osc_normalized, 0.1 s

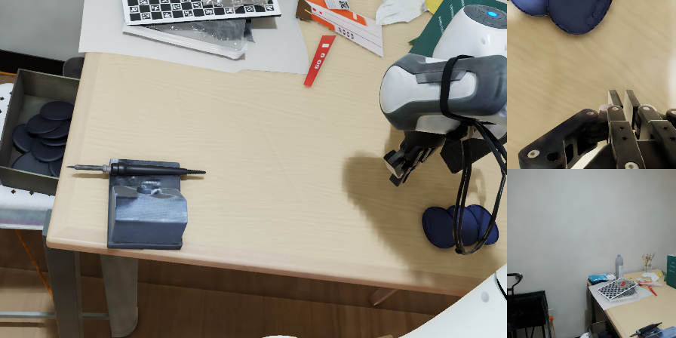R 386 -460 55, -15 -5 -99, -26 97 -1, 10. Camera 39 193 867, 42 -40 -82, -34 -90 26

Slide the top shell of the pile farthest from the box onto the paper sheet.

[-0.034, -0.039, 0.000, -0.001, -0.014, -0.029, 0.80]
